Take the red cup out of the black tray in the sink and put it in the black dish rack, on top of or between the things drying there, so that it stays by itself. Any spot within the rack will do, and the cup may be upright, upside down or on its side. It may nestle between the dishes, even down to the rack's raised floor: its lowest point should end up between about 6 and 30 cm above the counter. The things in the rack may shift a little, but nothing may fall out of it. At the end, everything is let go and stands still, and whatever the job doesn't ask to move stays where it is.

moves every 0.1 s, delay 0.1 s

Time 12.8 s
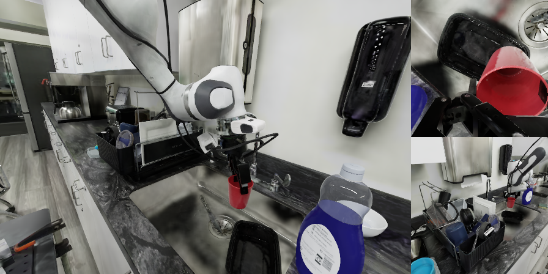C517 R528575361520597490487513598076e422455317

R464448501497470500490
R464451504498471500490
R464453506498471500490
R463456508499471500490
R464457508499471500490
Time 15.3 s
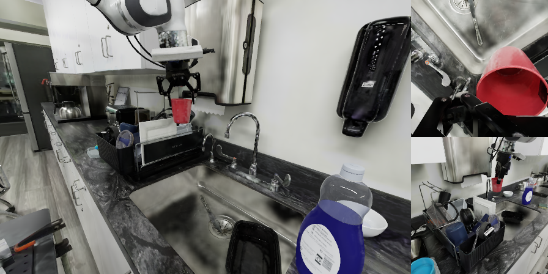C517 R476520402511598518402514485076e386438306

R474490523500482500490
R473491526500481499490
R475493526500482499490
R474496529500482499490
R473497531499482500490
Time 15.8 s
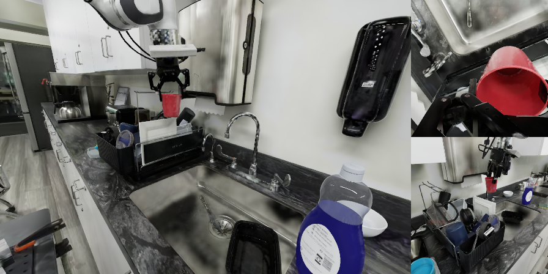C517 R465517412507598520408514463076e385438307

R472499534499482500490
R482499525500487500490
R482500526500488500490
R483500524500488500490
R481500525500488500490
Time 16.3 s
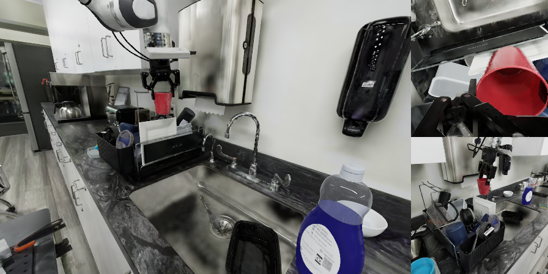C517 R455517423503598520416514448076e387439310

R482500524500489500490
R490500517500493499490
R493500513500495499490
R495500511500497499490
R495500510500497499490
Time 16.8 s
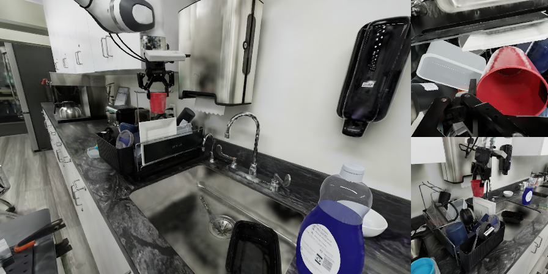C517 R449518430501598521420513441076e388440313

R496500509
R497499508
R497499508
R497499507
R497500507
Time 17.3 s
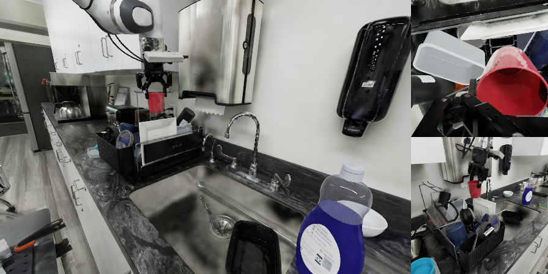C517 R446518433500598521422513439076e389440315

R499500505
R502499503
R504499501
R505499500
R504499499
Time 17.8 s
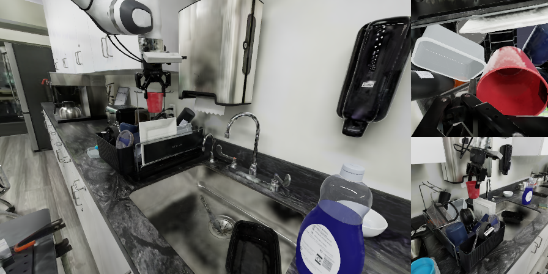C517 R445518435499598521422513439076e390441315

R504499499499500497490
R504499499499500497490
R504500499
R503500499
R502500499
hold
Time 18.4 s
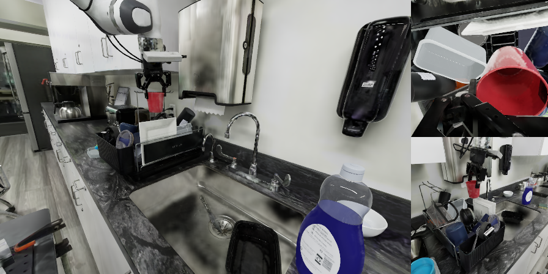C517 R446518435501598520422514439076e390441315

hold
hold
R500514500
R498528501
R497542501
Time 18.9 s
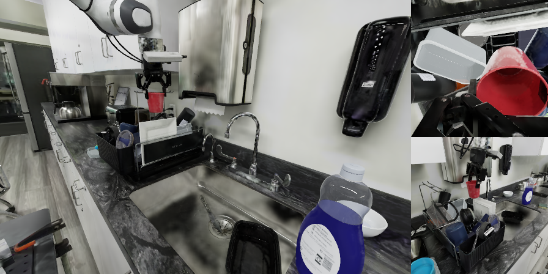C517 R446520435501598520422514439076e390441316

R497552500500499500490
R497542498
R498542497
R499541497
R499534497
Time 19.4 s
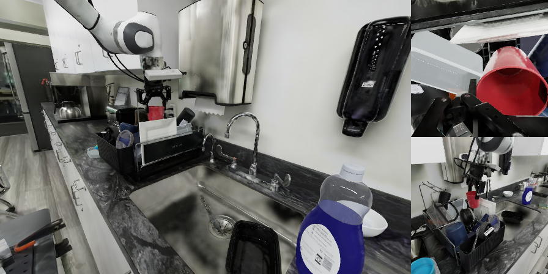C517 R445536436500598519422512438076e393442319

R499535496
R500532496
R500530496
R499522497
R499519497
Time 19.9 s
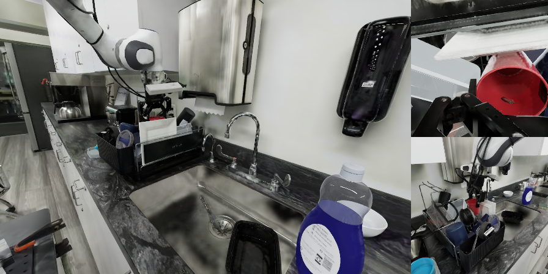C517 R445547435500598519422512438076e396444321

R498517498
R498516498
R497516498
R497513498
R497512498
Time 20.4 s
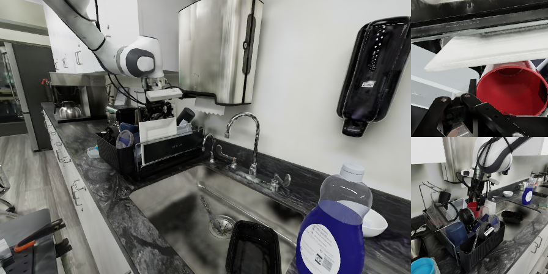C517 R445552435500598519423512438076e397445323

R498512497
R498512497
R498512497
R498509497
R498507497
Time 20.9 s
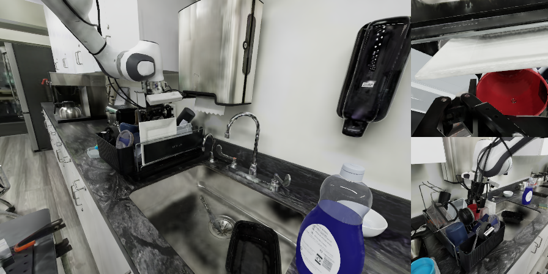C517 R445555435500598519423512438076e398445324

R498505497
R498504497
R498504497
R498504497
R498504497
R498504497
R498503497
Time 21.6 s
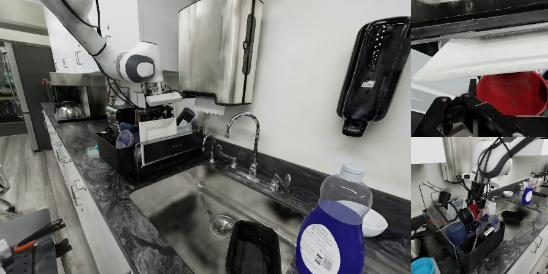C517 R445555435501598520423514438076e398445324

R498503497
R498503497
R498503498
R498503498
R498503498
R498503498
R498503498
R498503498
R498503498
R498503498
R498503498499500501514
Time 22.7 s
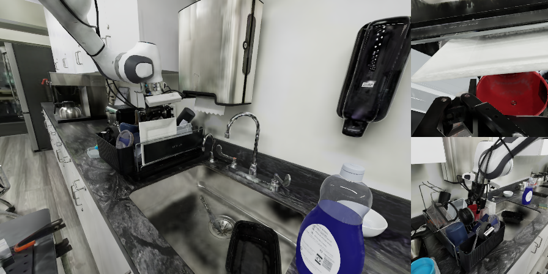C517 R445555435502598521423515438076e397445323

R498503498499500501513
R498503498499500500513
R499501499500500500508
R503496502
R504493504
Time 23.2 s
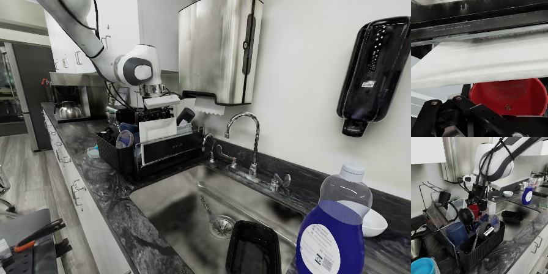C517 R444557434501598520422513438088e397445323

R504493503
R504494503
R503494502
R503495501
R501497500
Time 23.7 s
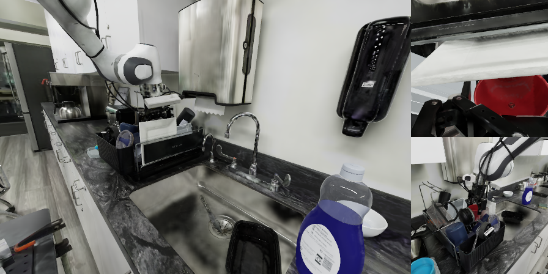C517 R445556435502598521422515439088e397445323

R500482498
R500466496
R499446490
R497433484
R495431480
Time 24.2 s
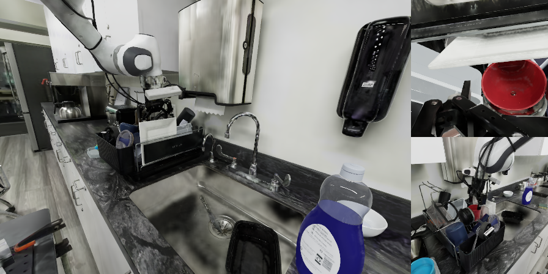C517 R446544434504598521422516439088e393443319

R493435479499499503500
R492459484499498503500
R493480490500498503500
R494497496500498504500
R494505498500498504500
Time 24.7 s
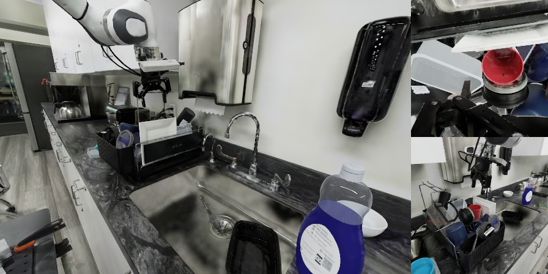C517 R446526429505598521422517440088e387439312

R495506498500498504500
R495506499500498504500
R496506499500498503500
R497504500
R498502500
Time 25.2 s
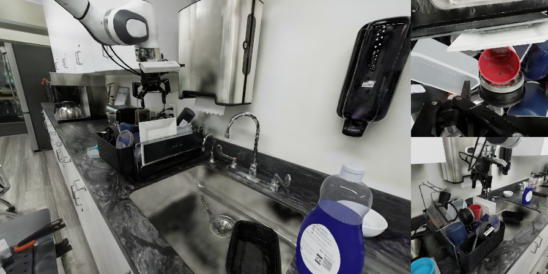C517 R445527429502598521423514438088e387440312

hold
hold
hold
hold
hold
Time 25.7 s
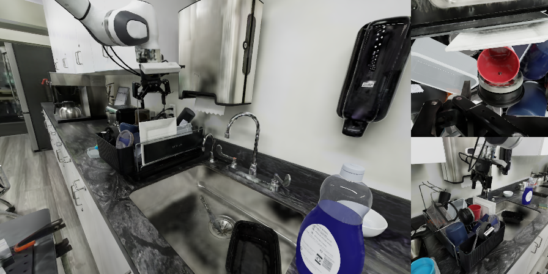C517 R445528429501598521423514438088e387440313

hold
hold
hold
hold
hold
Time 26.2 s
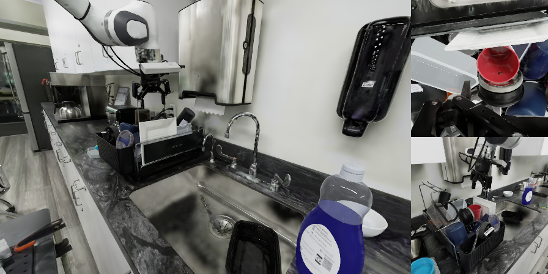C517 R444528429501598521423514438088e387440313

hold
hold
hold
hold
hold
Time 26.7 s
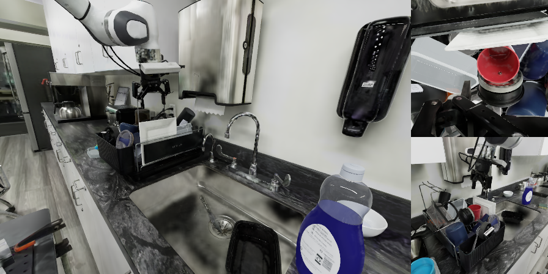C517 R444528429501598521423514438088e387440313

done
